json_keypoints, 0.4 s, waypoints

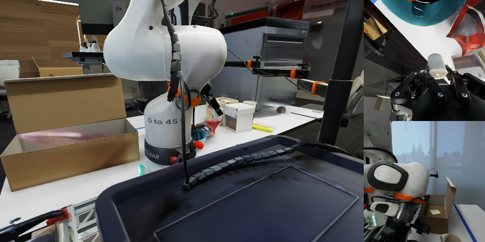R 218 -390 155, -28 -50 -82, 87 -50 0, 43. Camera -372 213 376, 79 -54 -31, -56 -83 0
{"arm": {"points": [251.3, -330.0, 253.3, 190.4, -374.6, 154.9, 244.7, -405.6, 155.2]}}

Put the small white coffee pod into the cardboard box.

{"arm": {"points": [304.9, -154.9, 293.4, 254.0, -207.3, 193.1, 311.4, -231.7, 196.3]}}
